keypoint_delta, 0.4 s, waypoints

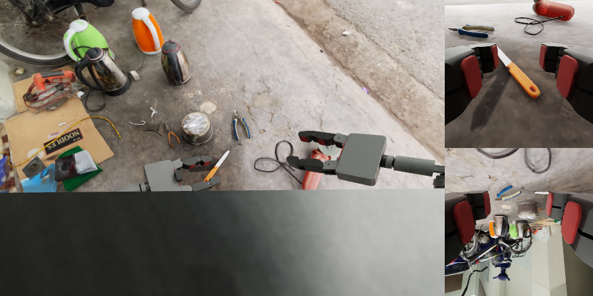R 314 804 359, -72 57 40, -50 -1 -87, 106. L -43 929 305, 86 37 36, 37 5 -93, 87. Base. Camera 981, 0 91 41, 100 0 0

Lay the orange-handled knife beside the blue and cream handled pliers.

R500499500500499500500499500 L499502500486500533511504468 B500500500
